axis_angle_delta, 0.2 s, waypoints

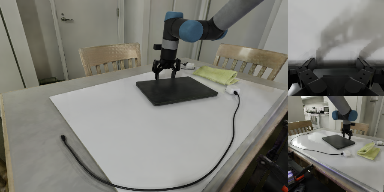R 700 -77 19, 5 -2 -100, -32 -95 1, 85. Camera 193 511 307, 66 -59 -46, -64 -76 5

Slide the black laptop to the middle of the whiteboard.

position: -0.8 0.7 0.1; rotation: 0.58 0.62 0.53 0.2
